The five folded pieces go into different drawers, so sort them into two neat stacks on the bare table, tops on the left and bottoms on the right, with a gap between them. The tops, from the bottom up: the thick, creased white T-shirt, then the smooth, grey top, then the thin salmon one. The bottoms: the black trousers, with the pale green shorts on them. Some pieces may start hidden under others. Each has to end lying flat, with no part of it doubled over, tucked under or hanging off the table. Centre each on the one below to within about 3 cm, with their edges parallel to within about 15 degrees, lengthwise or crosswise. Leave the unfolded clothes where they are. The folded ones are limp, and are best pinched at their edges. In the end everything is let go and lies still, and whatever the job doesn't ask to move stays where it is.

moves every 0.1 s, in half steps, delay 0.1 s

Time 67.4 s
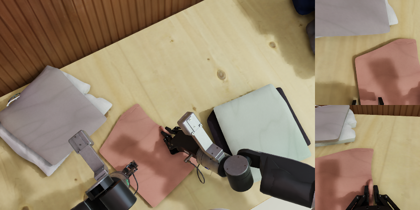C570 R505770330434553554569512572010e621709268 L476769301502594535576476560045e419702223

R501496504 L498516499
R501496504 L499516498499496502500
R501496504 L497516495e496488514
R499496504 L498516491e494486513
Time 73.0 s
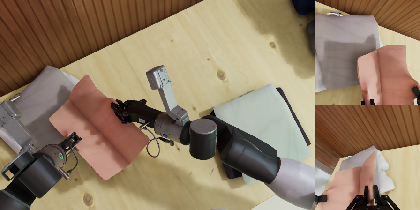C570 R471737339420540544560552561010e596723276 L446737314507589545571464560010e405678214

R438498521 L448500525
R427494526 L432500527
R452492518 L457496520
R454492518502500499492e447506513 L457496521499500502491
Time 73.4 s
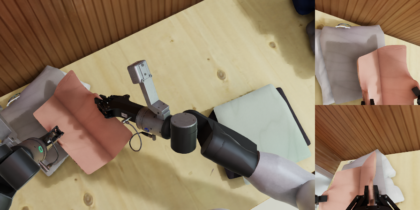C570 R460737342419540544559552561010e585726280 L435738317507589545571464560010e405679213

R440500523504500495492e433504517 L445498527497502503491e505512518
R425496523505498495492 L434498530496500505491e507516521
R453494514 L465498522
R459506514506498493492 L466510518497500503491
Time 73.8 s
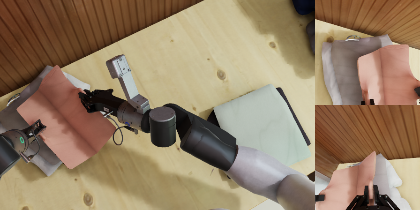C570 R450739346421542545561549562010e574726283 L424739321505591542573468561010e406680215

R451524520508498488492 L453524520494500507491
R447520519507498489492 L453522520495500505491
R465524515509498490492 L467526516495500505491
R480528513509498490492 L475530510495500505491e512520518
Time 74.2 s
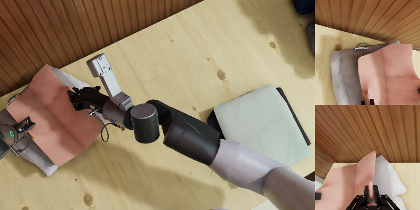C570 R442744350424546546564541565009e566724287 L415744323501593538574474562010e407681219

R485528510506498491492 L484530506496500505491e513524514
R485520508506498493492 L488524507497500503491
R489510503 L496512507
R494508500501498498492 L500508506
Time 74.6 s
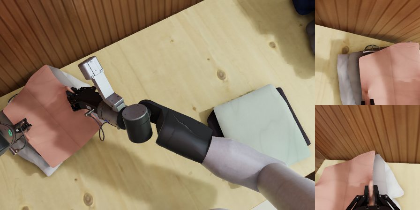C570 R440750352427549548566533567009e562723289 L411750324498594534575479563010e408684222

R496510501 L501510504
R496512499502498499492 L501512502500500500491
R496510499 L501512502
R496508501502498499492 L501510502500502500491
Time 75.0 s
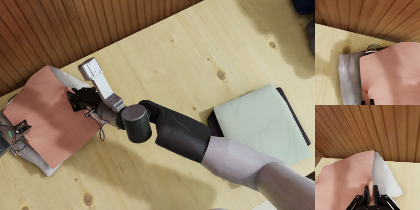C570 R440753353428550548567532567009e562723290 L410753323498594533575480563010e409685222

R498510501 L499510502
R498506501 L501508502499500502491e508518502
Re503494511 L501504502e508516502
Re503494511 L505500505
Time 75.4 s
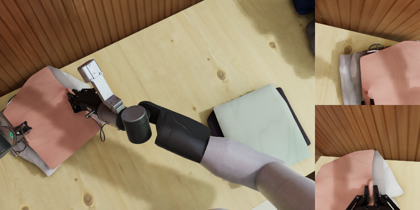C570 R439755353428550548567531568009e562723290 L409755323497595532575481563010e410687222

R499496504 L503498505
R499496502 L503496505
R499496502 L505496505
R499498502 L505496505
L503498505
L503498503
L504498501
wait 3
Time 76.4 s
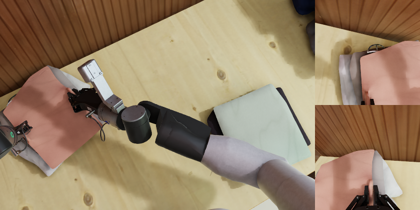C570 R440755353428550548567530568009e562722291 L410755323496594533575481563010e410687223

hold
hold
hold
hold
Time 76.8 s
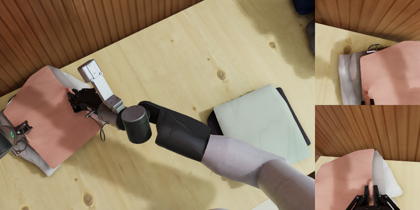C570 R439755353428550548567531568009e562722291 L410755323497594533575481563010e410687223

hold
hold
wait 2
R500498500501500498520 L500500500500500500519
R500498500501500498520 L500500500500500500519
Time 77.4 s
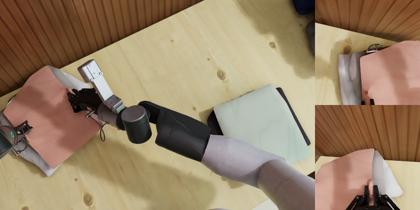C570 R439755353428550548567530568011e562722291 L410755323497594533575481563011e410687223

R500500500501500498515 L498500501500500500515
hold
L496500501
hold
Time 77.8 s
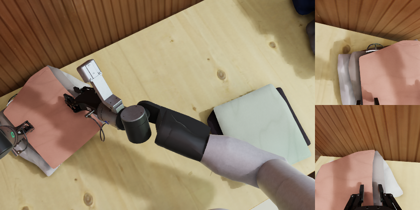C570 R439755353428550548567530568028e562722291 L410755324497594533575480563028e410687223

hold
hold
hold
hold
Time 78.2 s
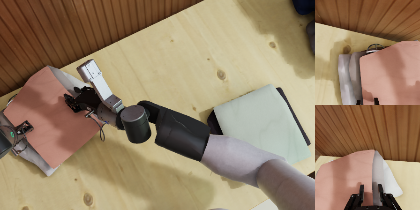C570 R439755353428550548567530568028e562722291 L410755324497594533575480563028e410687223

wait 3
R500478500500500500519 L500478500502500499518
R500456500500500500519 L500456500504500499518
R504432493499500504511 L506436502509502498511
R513428483 L516430500511502499500
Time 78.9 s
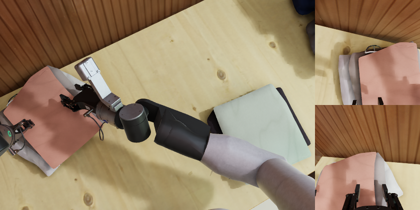C570 R439750352428551548567529568045e562722292 L410749324498594535575478563044e409686221

R518448472 L523444498509500498500
R520472466 L528466497507500498500
R521488468 L526480497504500499500
R517490476 L522486496504502499500
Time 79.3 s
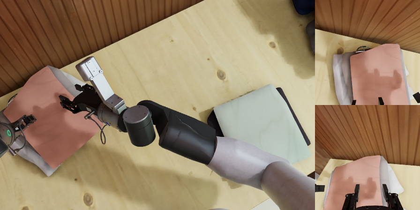C570 R442740347428550548566530568046e565723290 L415740323499592540575474561045e407684218

R512494485 L513490497
R509496488 L509494496
R511498489 L511494497502500499500
R510498486 L513494497505500497500
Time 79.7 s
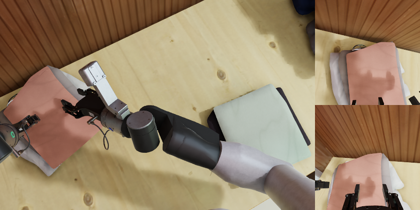C570 R444738343428550548566530568046e567724288 L418738323500591542575472560045e407684217

R509498488 L509496496
R509498488 L509496496502500499500
R509498488 L511494497504500499500
R509500490 L509496498
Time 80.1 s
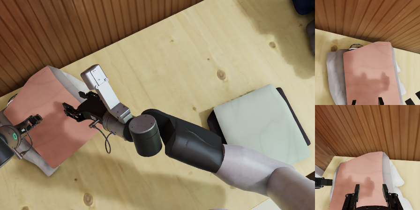C570 R446737341428550548566530568046e568725287 L420736323501590544575470559045e407684216

R505502495 L505500497
R504504499
R502504501
R502504501
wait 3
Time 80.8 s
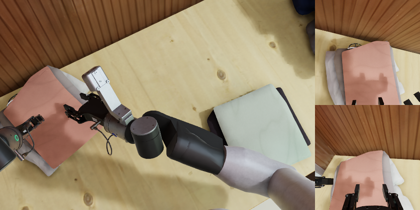C570 R446737340428550548566530568046e569725286 L421736323501589545575469559045e407684215

hold
hold
hold
hold
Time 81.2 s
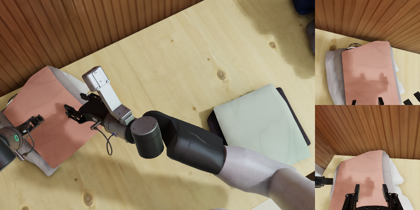C570 R446737340428550548566530568046e569725286 L421736323501589545575469559045e407684215

hold
hold
hold
hold
